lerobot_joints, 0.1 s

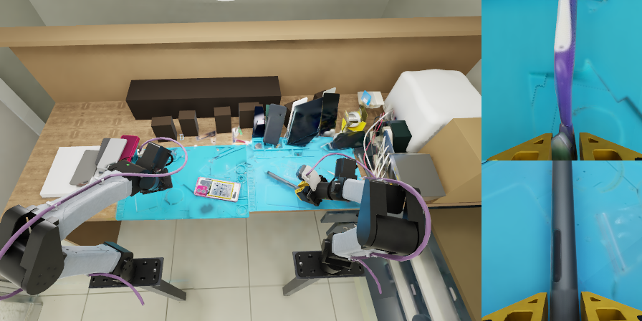R joints -14 82 23 -11 -43 -61, 250 -257 26, 42 59 -69, 82 -57 0, 15. L joints -27 75 44 -37 -17 -35, 268 224 89, 45 9 -89, 19 -98 0, 11. Camera -143 -33 850, 54 -2 -84, -4 -100 0
{"right_j1.pos": -14.0, "right_j2.pos": 82.1, "right_j3.pos": 23.3, "right_j4.pos": -10.7, "right_j5.pos": -42.6, "right_j6.pos": -61.0, "right_grip.pos": 16, "left_j1.pos": -27.2, "left_j2.pos": 74.8, "left_j3.pos": 43.6, "left_j4.pos": -37.0, "left_j5.pos": -16.8, "left_j6.pos": -35.0, "left_grip.pos": 12}

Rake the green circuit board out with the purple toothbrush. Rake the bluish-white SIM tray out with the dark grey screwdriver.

{"right_j1.pos": -13.1, "right_j2.pos": 84.1, "right_j3.pos": 22.8, "right_j4.pos": -8.6, "right_j5.pos": -40.5, "right_j6.pos": -59.9, "right_grip.pos": 0, "left_j1.pos": -24.7, "left_j2.pos": 86.0, "left_j3.pos": 59.0, "left_j4.pos": -49.8, "left_j5.pos": -9.9, "left_j6.pos": -33.5, "left_grip.pos": 0}
